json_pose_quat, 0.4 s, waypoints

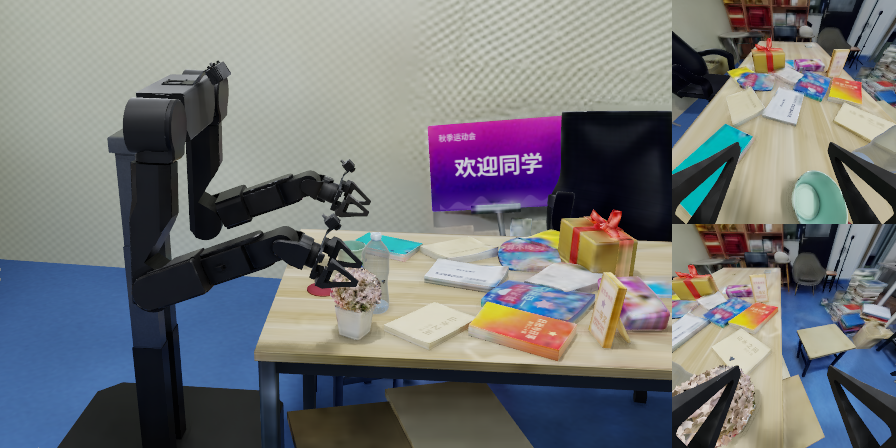R 445 -240 210, 93 -2 -37, -2 -100 0, 99. L 438 232 204, 92 0 -38, 1 -100 2, 99. Camera 562 -1765 882, -10 93 -34, 99 10 0
{"right": {"position": [0.445, -0.240, 0.210], "rotation": [0.007, 0.828, -0.006, 0.561], "gripper": 0.099}, "left": {"position": [0.438, 0.232, 0.204], "rotation": [0.005, 0.831, 0.010, 0.556], "gripper": 0.099}}

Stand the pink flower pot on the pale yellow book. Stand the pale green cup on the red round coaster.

{"right": {"position": [0.436, -0.241, 0.198], "rotation": [-0.034, 0.818, 0.050, 0.572]}, "left": {"position": [0.434, 0.230, 0.202]}}
